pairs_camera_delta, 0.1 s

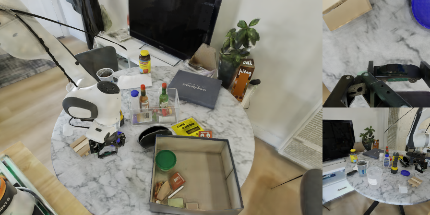R -232 198 774, -19 77 61, 88 -14 45, 72. Camera 743, 2 -71 -71

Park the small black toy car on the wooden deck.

position x=-29 y=-23 z=+4 rotation rx=+12.8 ry=-8.5 rz=+3.9 grip=-41
